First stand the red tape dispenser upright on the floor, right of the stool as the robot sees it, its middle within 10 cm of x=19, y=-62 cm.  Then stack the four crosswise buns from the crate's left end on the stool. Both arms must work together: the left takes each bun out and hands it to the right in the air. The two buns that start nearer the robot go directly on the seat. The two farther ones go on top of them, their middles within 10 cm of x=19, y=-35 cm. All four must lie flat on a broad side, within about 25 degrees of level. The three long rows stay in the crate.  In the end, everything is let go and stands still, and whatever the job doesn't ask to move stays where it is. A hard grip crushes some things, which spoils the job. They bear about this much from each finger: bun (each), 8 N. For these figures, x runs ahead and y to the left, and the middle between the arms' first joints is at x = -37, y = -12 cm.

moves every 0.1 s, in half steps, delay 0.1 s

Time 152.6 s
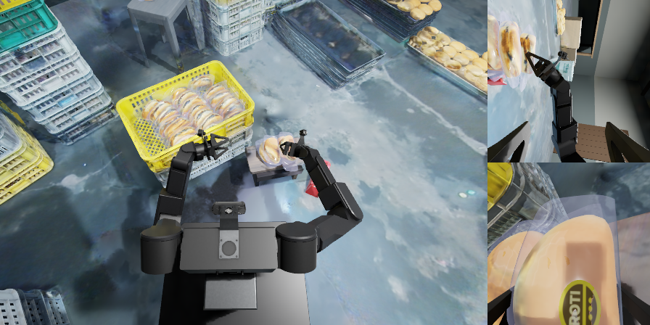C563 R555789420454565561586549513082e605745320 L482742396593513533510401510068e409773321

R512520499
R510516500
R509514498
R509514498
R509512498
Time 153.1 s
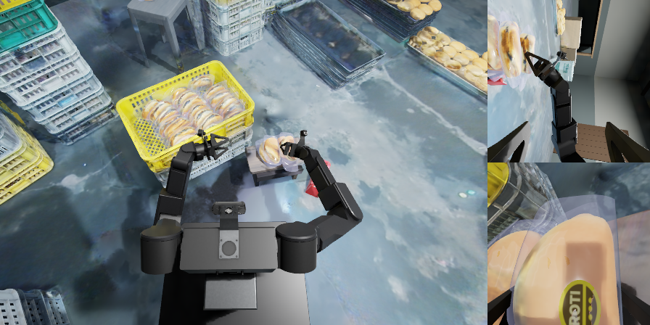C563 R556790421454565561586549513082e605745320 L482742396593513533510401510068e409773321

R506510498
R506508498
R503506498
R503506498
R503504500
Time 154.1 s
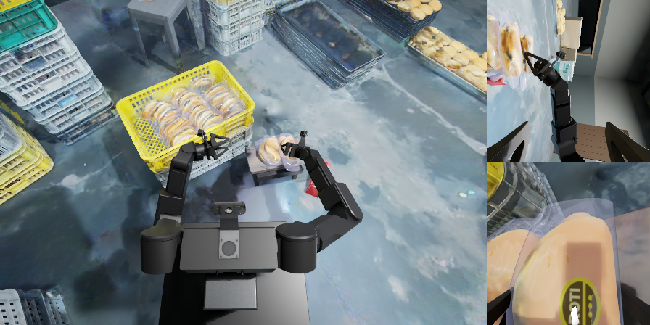C563 R556791421455566561587548512082e605745320 L482742396593513533510401510068e409773321

R503500500501500502507
R503500500500500500505
R502494503
R501492504
R500492503
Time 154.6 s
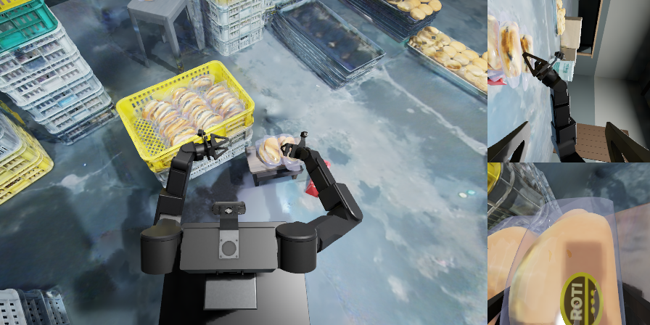C563 R557792420455566560587548512089e605746320 L482742396593513533510401510068e409773321

R501492504
R500492503
R500492503
R500494503
R500494503
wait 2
R503492498501500502505
R506486495501500502505
R515478494500500500509
R520468493502500499507
R521460492
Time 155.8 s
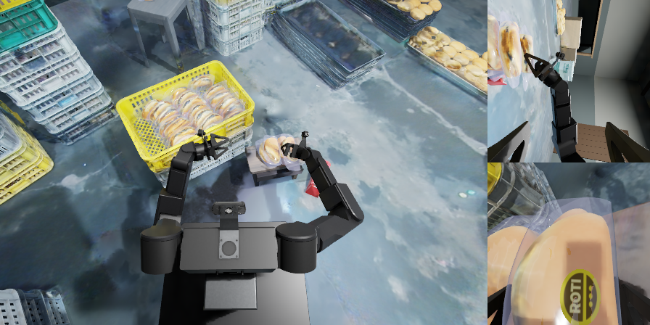C563 R559790419456566560587548511098e607744318 L482742396593513533510401510068e409773321

R518456487
R522446479
R525438469
R527430463
R525424459
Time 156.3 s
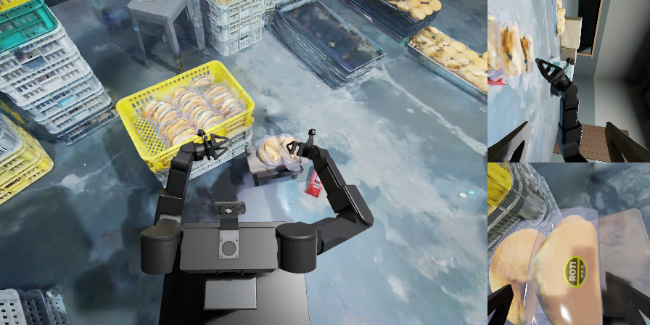C563 R565778414456566560587548511098e613738313 L482742396593513533510401510068e409773321

R522426462
R520430463
R511458477
R502482489
R494500495
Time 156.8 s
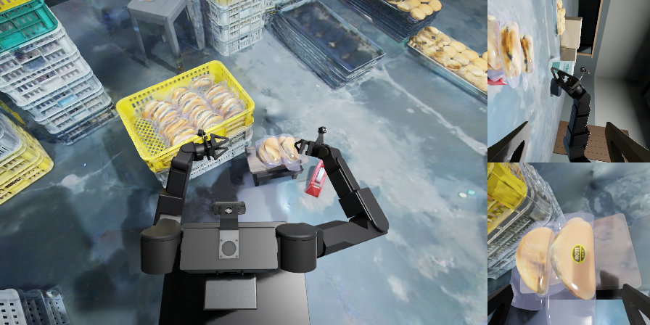C563 R571766408456566561587548511098e620731307 L482742396593513533510401510068e409773321

R491500494
R492500496
R494500495
R495500496
R496498498
hold
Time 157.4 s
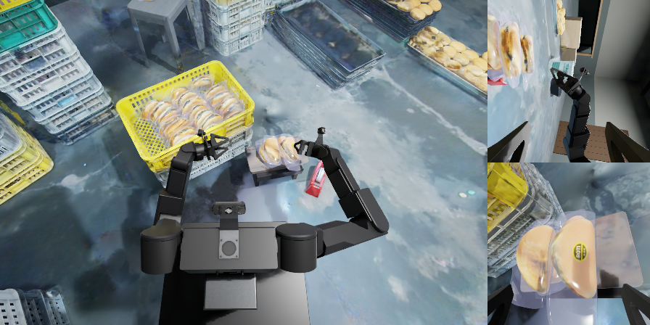C563 R570766408456566561587548512098e620731306 L482742396593513533510401510068e409773321

hold
hold
hold
hold
hold
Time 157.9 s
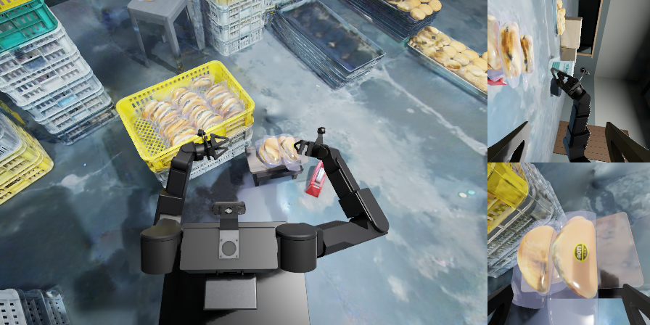C563 R570766408456566561587548512098e620731306 L482742396593513533510401510068e409773321

hold
hold
hold
hold
hold
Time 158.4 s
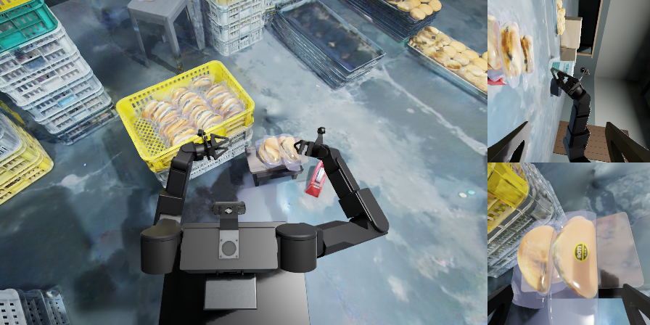C563 R570766408455566561587548512098e620731306 L482742396593513533510401510068e409773321

hold
hold
hold
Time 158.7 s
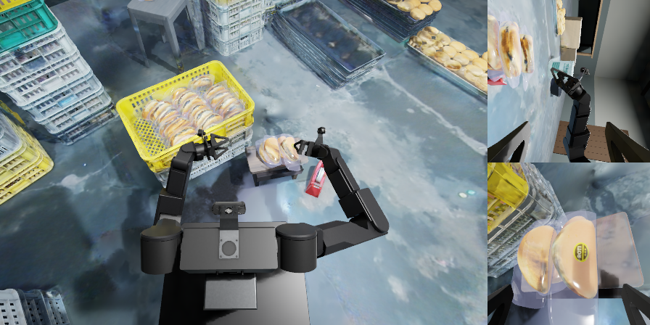C563 R570766408455566561587548512098e620731306 L482742396593513533510401510068e409773321

hold
hold
hold
hold
hold
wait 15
done
